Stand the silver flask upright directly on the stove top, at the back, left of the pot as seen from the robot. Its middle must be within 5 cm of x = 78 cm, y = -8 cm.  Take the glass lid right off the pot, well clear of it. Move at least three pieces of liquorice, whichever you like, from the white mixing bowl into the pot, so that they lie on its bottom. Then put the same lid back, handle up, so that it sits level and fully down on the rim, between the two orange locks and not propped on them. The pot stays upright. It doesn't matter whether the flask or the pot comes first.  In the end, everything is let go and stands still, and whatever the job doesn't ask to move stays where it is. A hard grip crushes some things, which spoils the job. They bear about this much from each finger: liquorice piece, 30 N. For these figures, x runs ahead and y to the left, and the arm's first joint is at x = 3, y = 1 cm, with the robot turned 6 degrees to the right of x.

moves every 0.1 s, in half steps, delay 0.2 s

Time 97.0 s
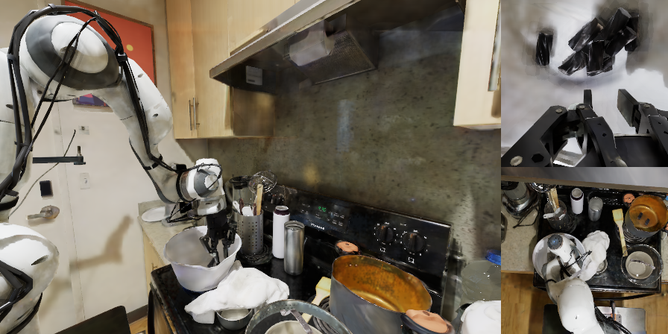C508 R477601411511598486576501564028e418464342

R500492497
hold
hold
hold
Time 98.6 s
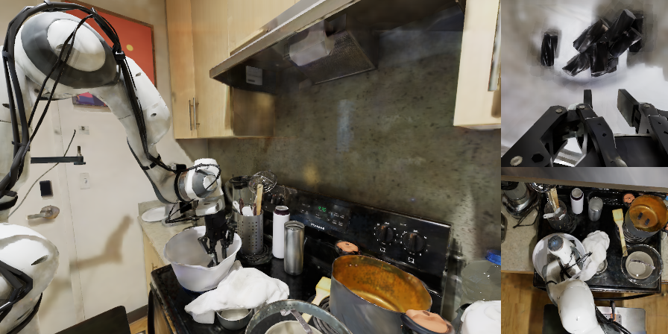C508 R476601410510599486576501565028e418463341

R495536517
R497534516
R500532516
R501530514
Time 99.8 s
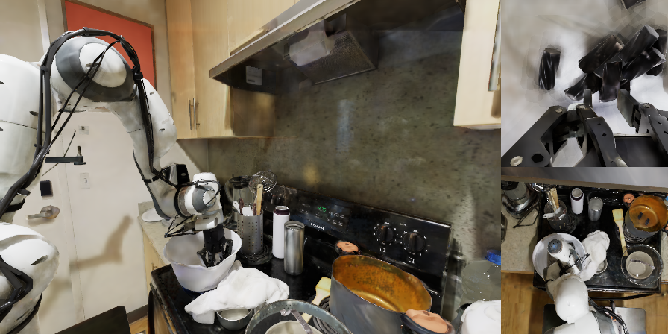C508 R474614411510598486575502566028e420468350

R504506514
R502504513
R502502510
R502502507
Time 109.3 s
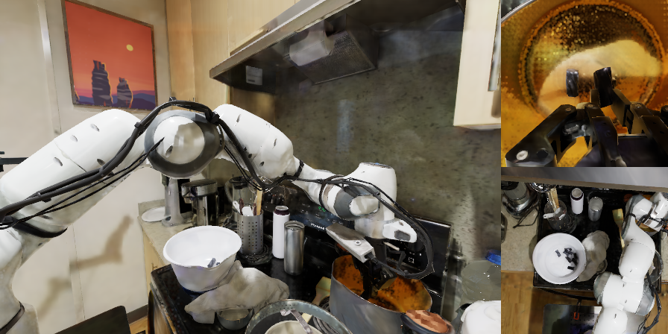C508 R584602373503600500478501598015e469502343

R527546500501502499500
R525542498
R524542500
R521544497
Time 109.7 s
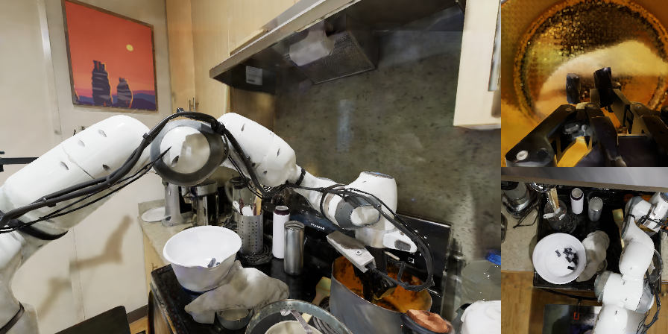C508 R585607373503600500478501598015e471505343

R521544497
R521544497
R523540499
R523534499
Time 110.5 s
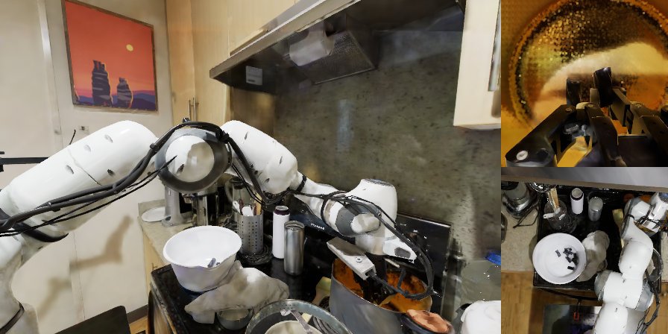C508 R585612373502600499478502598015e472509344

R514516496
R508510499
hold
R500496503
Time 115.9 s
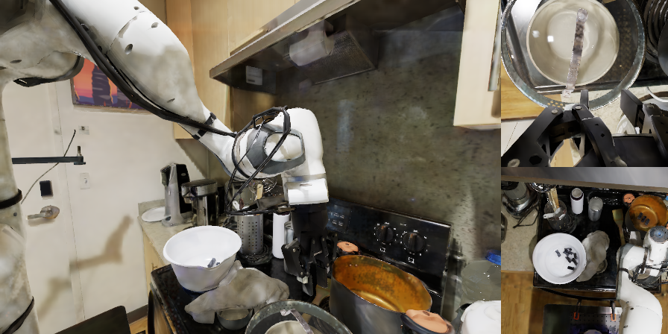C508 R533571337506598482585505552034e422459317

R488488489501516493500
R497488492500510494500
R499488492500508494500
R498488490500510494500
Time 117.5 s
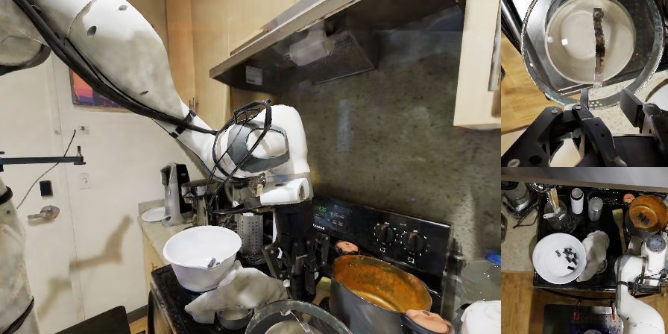C508 R526570333507598481593501536034e416458310

R507498498
R506500500
hold
hold
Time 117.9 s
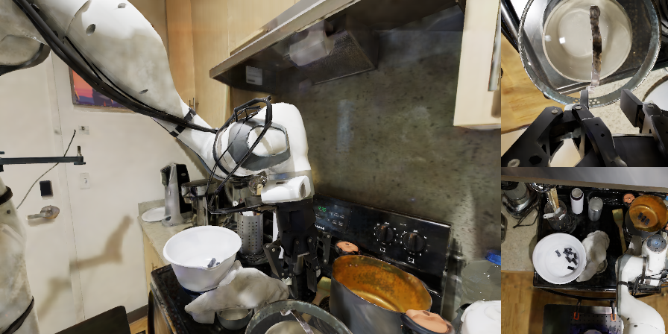C508 R527569333507598481593500536034e416458310

hold
hold
hold
hold
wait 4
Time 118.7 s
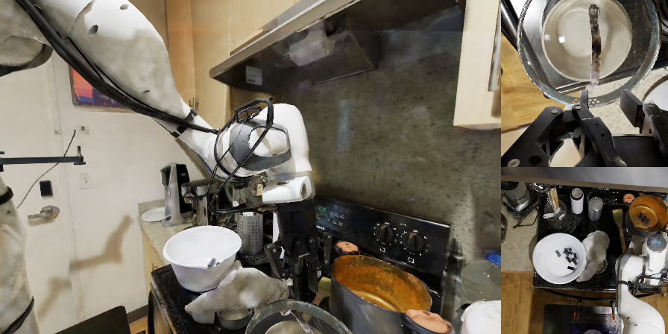C508 R527569333507598480593500536034e416458311

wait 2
R496518504
R493538507
R492560512503502500500
R492574515
R493572517506504500500
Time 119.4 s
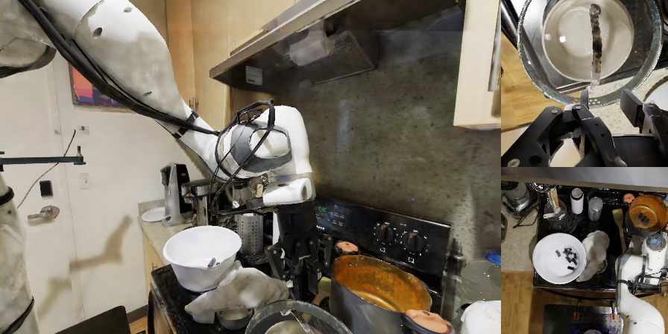C508 R527571332507598480593501536034e417458312

R492564515506504500500
R495552512507504498500
R496544510507504498500
R496534510508504497500
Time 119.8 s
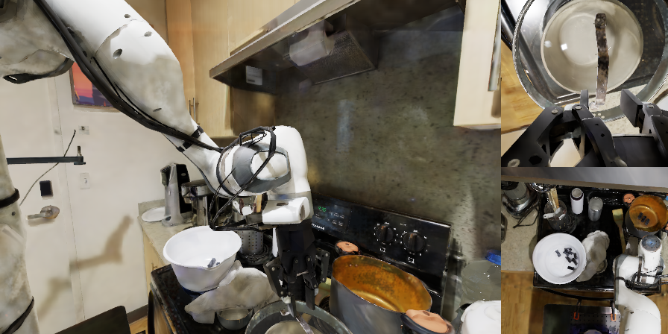C508 R526580334506598479593503536034e421459316

R495528509508502497500
R495526509507502498500
R495526509507502498500
R495528509507502498500
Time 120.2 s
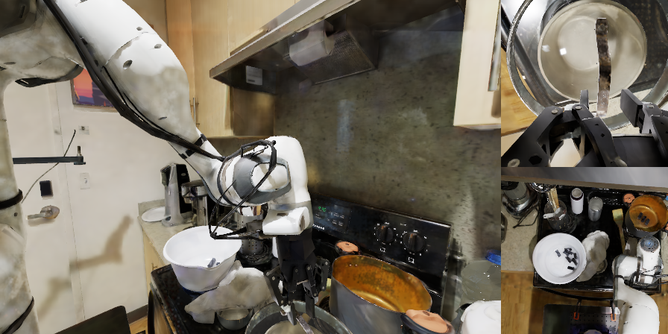C508 R527584334506598479593502536034e423460318

R496528507505502497500
R496522507505502497500
R496516507505502497500
R496510507508502497500
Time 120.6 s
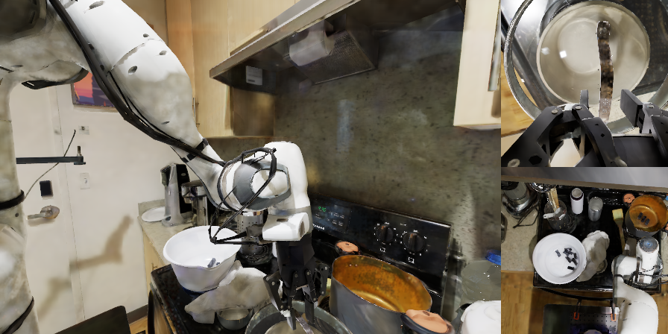C508 R527586334505598479593503536034e424460319

R496506507508502497500
R495506506508502497500
R493504505505502497500
R493502505
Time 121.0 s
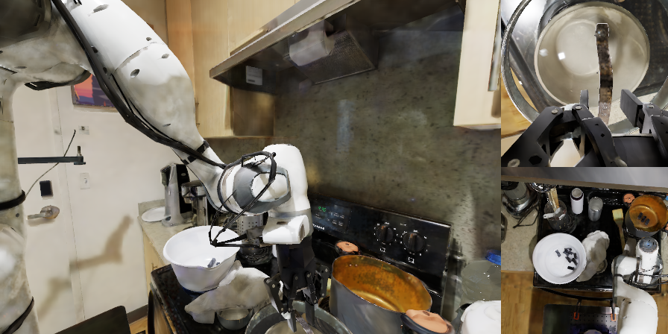C508 R527588334506598480593502536034e425460320

R495498503
R496496502
R496494502
R497494500
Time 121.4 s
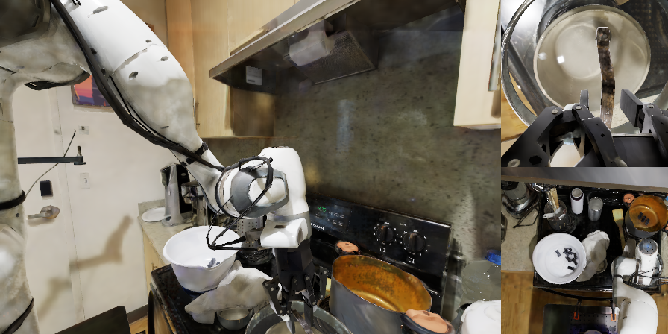C508 R526589335507598481594500535034e425460320

R497496500
hold
hold
hold
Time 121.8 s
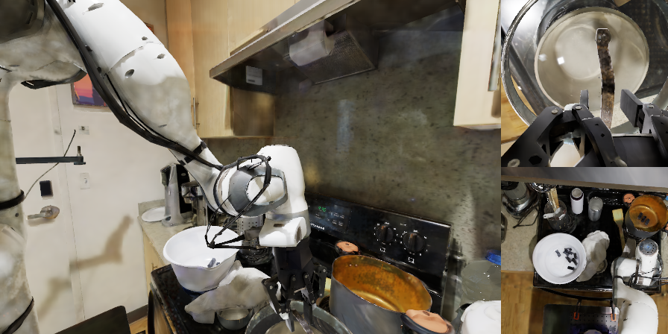C508 R526588335507598482594499535034e424460319

hold
hold
R501500499499500501466
R501500499499500501466
R501500499499500501468
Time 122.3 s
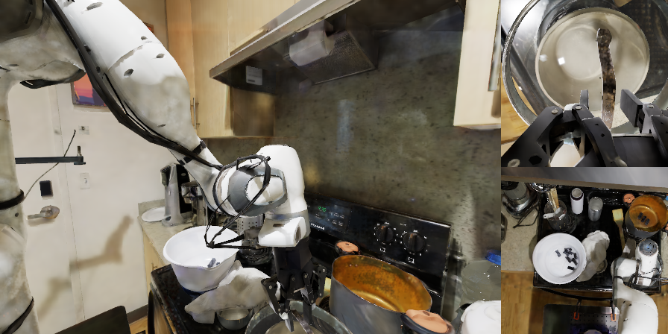C508 R526588335507598482594499535033e424460319

R501500499499500501478
R501500499499500501487
R501500499499500501487
R501500499499500501487
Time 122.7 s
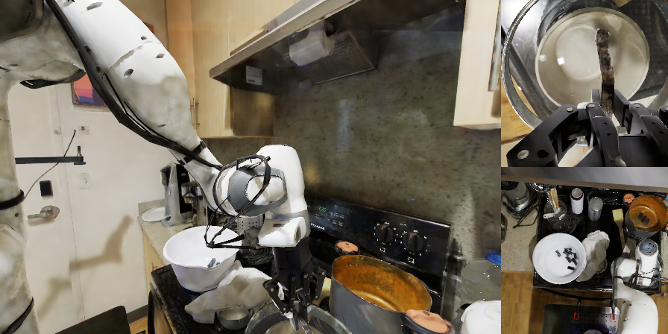C508 R526588335507598482594499535013e424460319

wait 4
R503476500
R503452500
R504412501
R507374507
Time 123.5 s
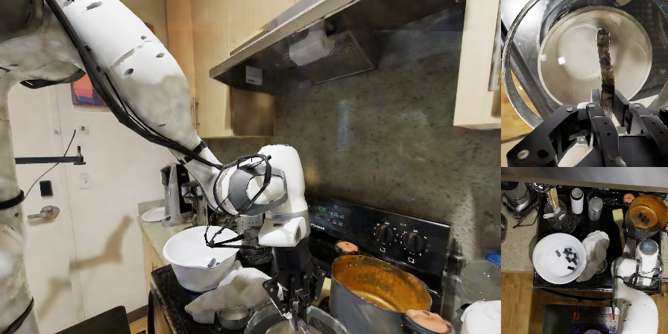C508 R525588334506598481594501534013e424460318

R506366511504496496490
R505372510504494493490
R502408507502494494490
R502442504501494496490
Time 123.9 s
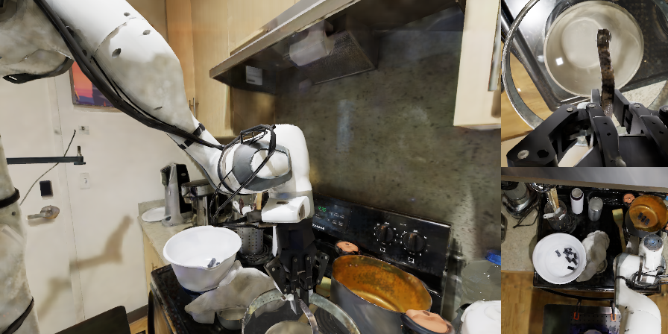C508 R526578334503598481595503532013e421459316

R503466503500494494490
R506478502498492496490
R507480504498492496490
R507480504500492494490
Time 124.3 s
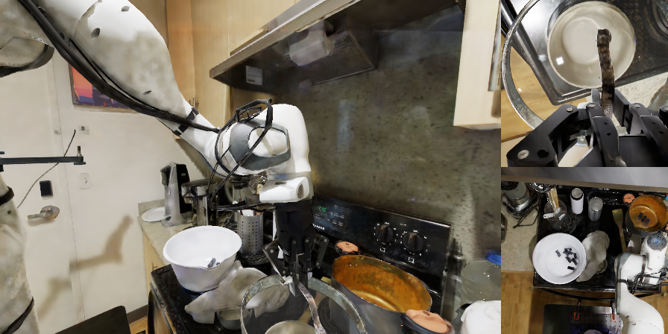C508 R525569334504598482595502532013e416458311

R507480504500494494490
R506482502501496496490
R503488503
R501494501
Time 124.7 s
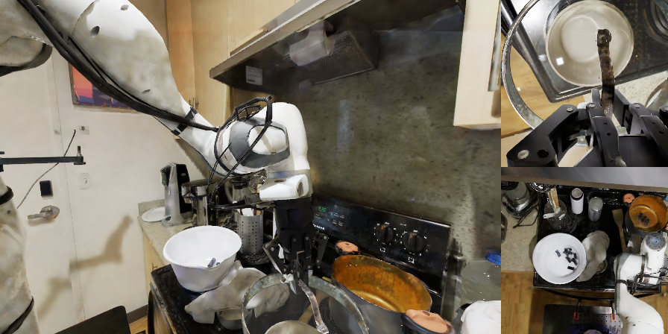C508 R526568335505598481594502534013e416458311

hold
hold
R499504499
R499504499
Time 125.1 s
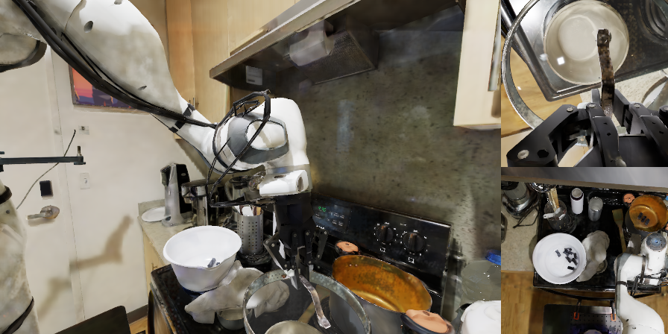C508 R526566335507598482594500535013e415458310

R499504499
R499504499
R499504499
R499504499
R500504500
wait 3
R517498517499500501490
R533496535500498503490
R552490556500498506490
R567486573501498508490
R576486581501498508490
R580486585499498510490
R580488585501500511490
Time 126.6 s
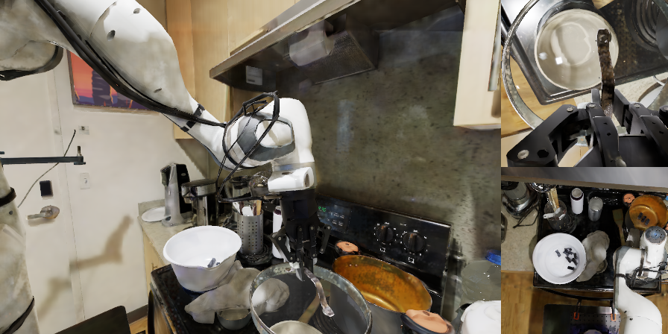C508 R530565341506598483593501536013e419459315

R581488583501500511490
R565492563501500508490
R567494560501500508490
R573498559501498508490
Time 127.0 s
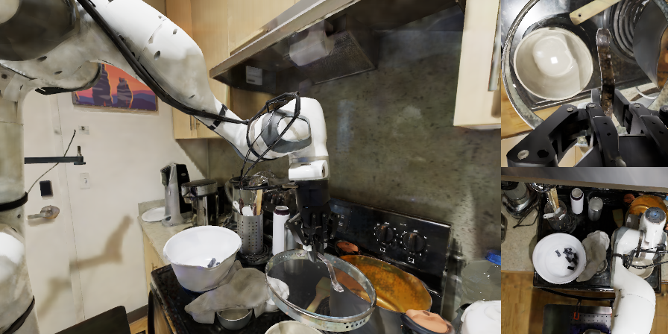C508 R539563351502599483593504537013e427461325

R580496566502498510490
R568498553502500510490
R576508546502500507490
R586516542500502506490
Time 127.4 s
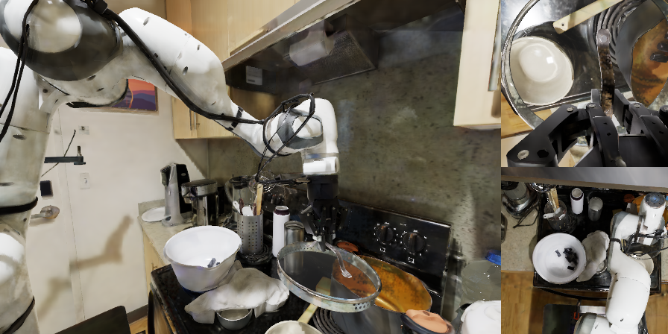C508 R548562361500599483592507539013e436467334

R597520541
R581518532
R585524530
R590526529
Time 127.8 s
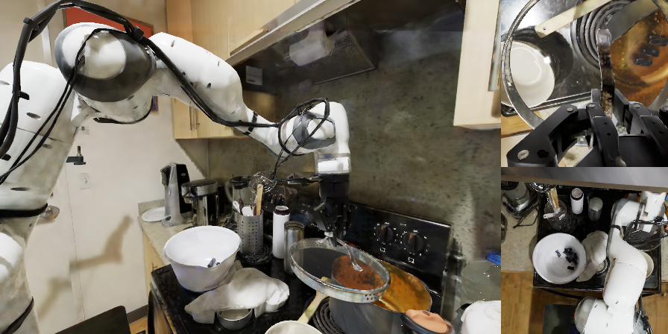C508 R556563366499598482592508539013e443473340

R601528531
R584522523
R586522520
R580518518
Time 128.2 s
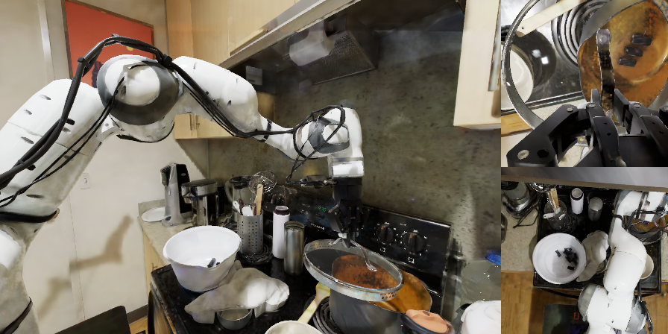C508 R566566369498598481592509538013e452482345

R579514517506500502490
R573512514506500502490
R564514512506500502490
R550512510
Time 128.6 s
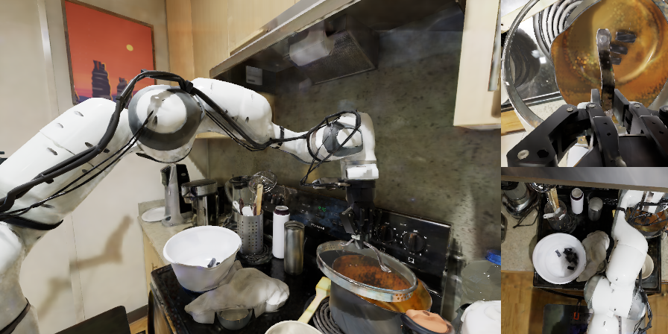C508 R577568371498598481592510538013e462494347

R543512509
R537510509
R535508509
R536508508506500500490
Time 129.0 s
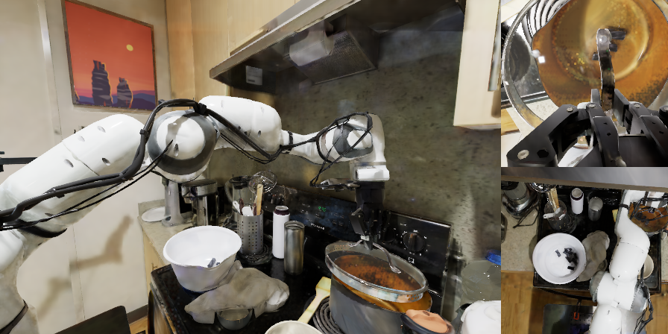C508 R583569372497598481592510538013e469505347

R536510505506500500490
R534512504507498495490
R526512504508500497490
R516510503507500498490
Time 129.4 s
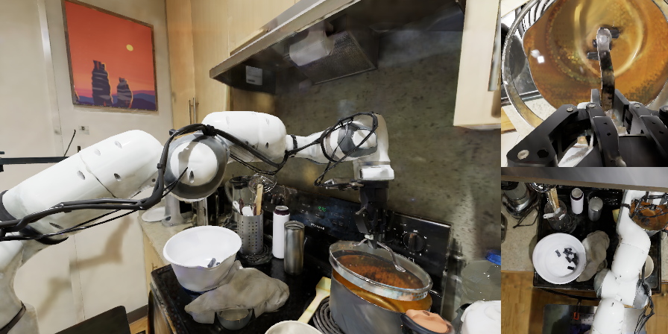C508 R585569373497598481592510538013e473513345

R510506504508500499490
R506504502507500501490
R504504501507502501490
R506506500507502501490
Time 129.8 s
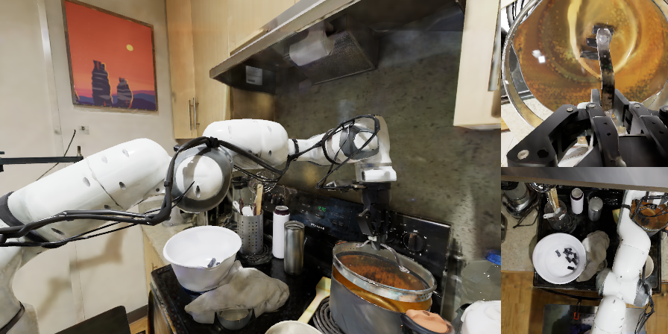C508 R588570373499598481592509539013e475519344

R506506500507502501490
R506504500
hold
hold
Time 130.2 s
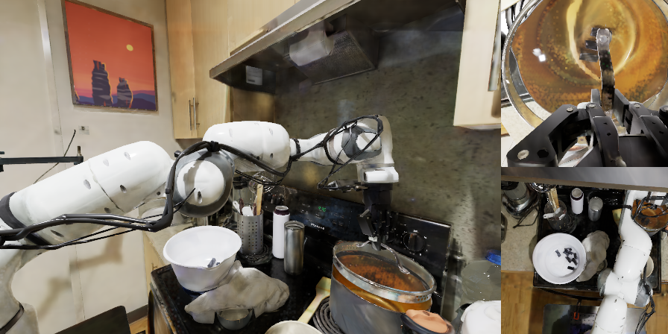C508 R588570373498599484592508538013e476521343

R499498504
R497498503
hold
hold
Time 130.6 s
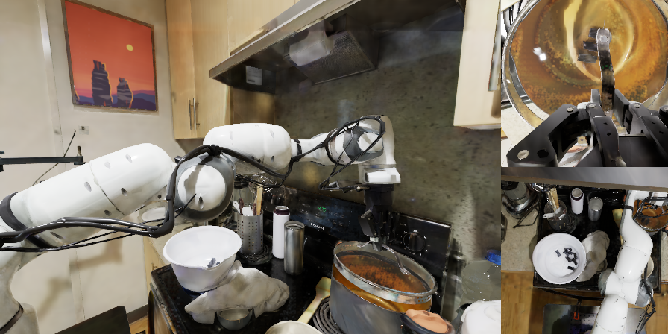C508 R589570373499599485592507539013e477522342

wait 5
R500520500497500500490
R501534499494500500490
R501536499494500500490
R504540498
R508536497
R511532497496502496490e491480510
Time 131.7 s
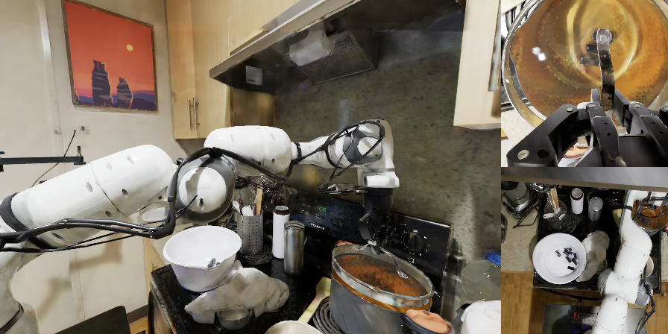C508 R588574373497599484592509539013e477523343

R510526495497502495490e485462514
R507516493496502496490
R504512493
R501508490
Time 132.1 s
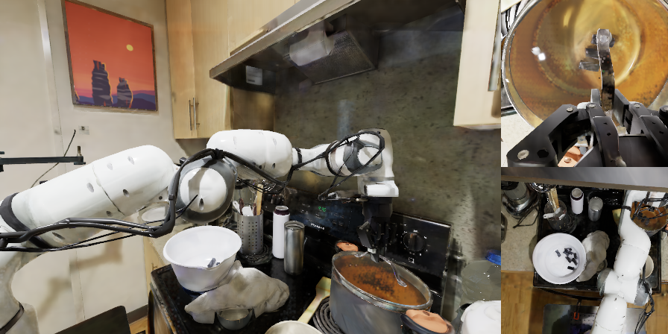C508 R589579374497599484592509539013e477523344

R501510490
R501512490
R499510489
R499508489
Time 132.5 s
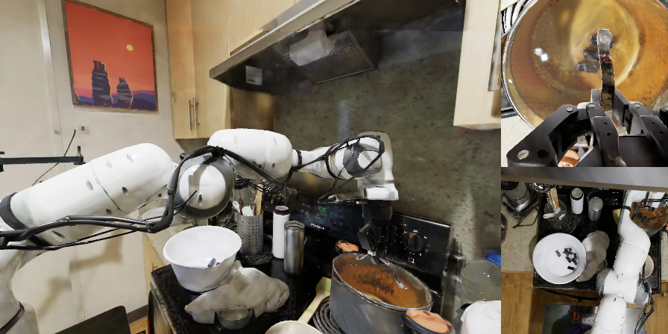C508 R589581374497599484592509539013e476522344

R499508489
R499508489
R499508489
R499508489
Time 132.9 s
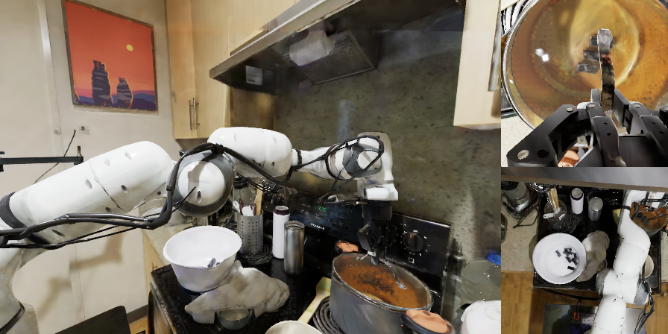C508 R589581374498599484592509539013e476520345

R498508490
R498508490
R498508490
R498508490
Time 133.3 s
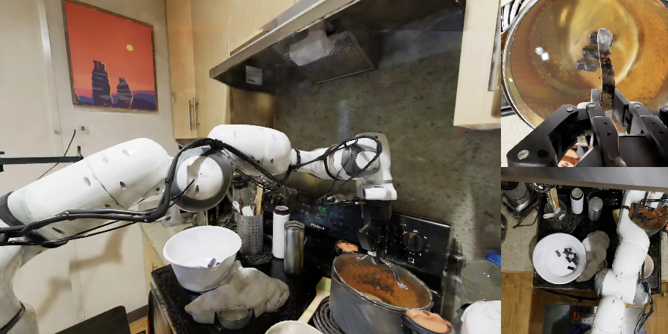C508 R589581374499599483592508539013e475518345

R498508496
R499508499
R499508501
R499508501
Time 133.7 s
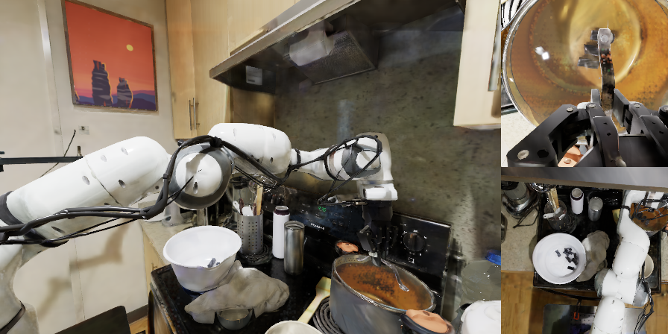C508 R589581373499598482592508538013e475518345

R499508501
R499508501
R499508501
R499508501
R499508501
R499508501
R499508501501500501527
R499508501501500501527
R499508501501500501527
R503498505501500499519
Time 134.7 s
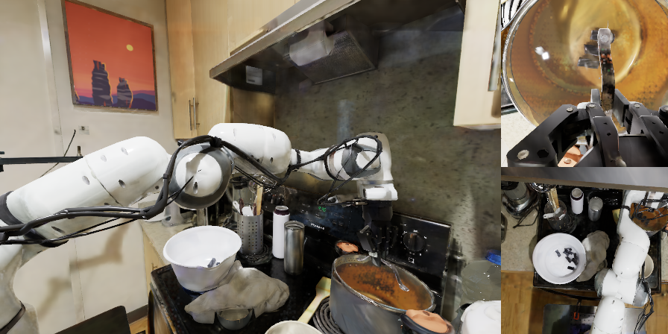C508 R589582373498598482592509538017e475518345

R506486508503498497510
R506482508
R506482508
R503484505
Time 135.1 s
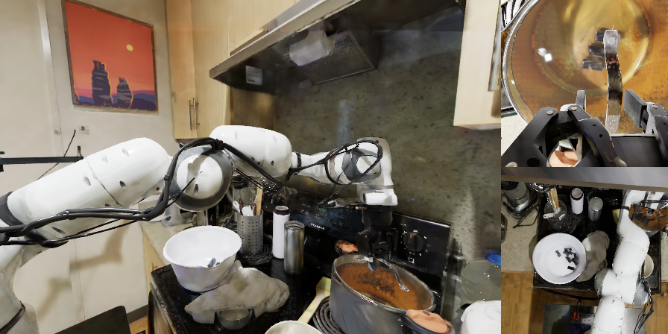C508 R588584372497598481592510538040e475518346

R502490504
R500496503
hold
R499504501
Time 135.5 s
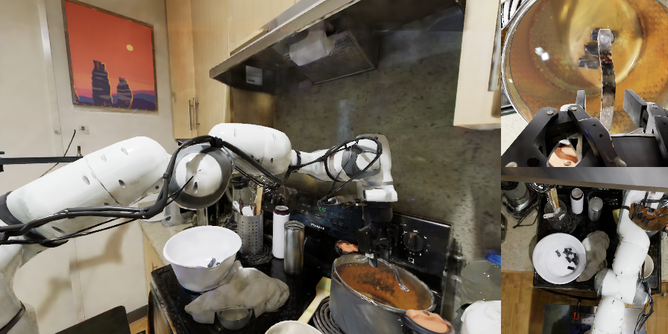C508 R589582373499598482592508538040e475518345

R499504501
R500480500500500497500
R499456499500502494500
R499416499499504492500
R494384495497506489500e473432503
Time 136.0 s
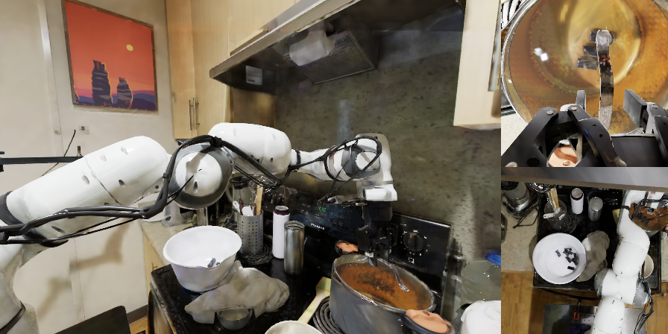C508 R589581373500598482592507538040e474517346

R492386491497508489500
R486400485494508492500
R483442483493508496500
R483474480492508501500
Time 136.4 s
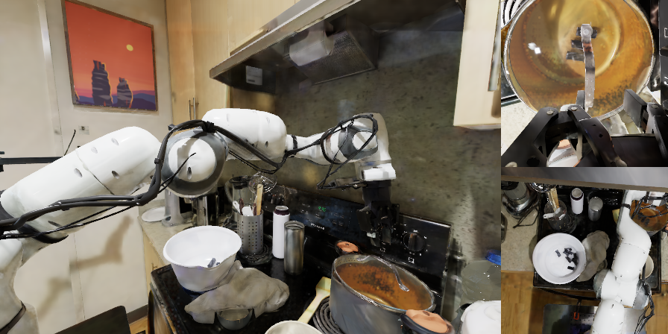C508 R591566375506599485592500538040e472511345

R485498481490506502500
R486506480492506503500
R488504481492506503500
R490500481493506502500
